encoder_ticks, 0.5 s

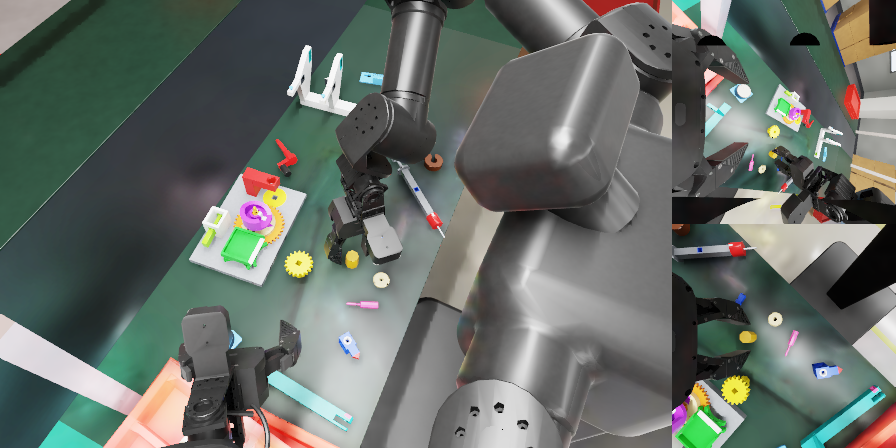R joints -102 -34 129 -136 -19 47 44, 284 -88 44, 0 0 -100, 66 75 0, 52. L joints -76 100 -87 -145 73 34 -10, 336 176 191, 40 -57 -71, -82 -57 0, 108. Camera 101 321 886, 25 -46 -85, -88 -47 0
889,1657,3514,499,1827,2587,2550,52,1181,3188,1063,394,2875,2433,1935,108

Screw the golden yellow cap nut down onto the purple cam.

911,1668,3527,519,1840,2582,2536,51,1181,3188,1063,394,2875,2433,1935,108
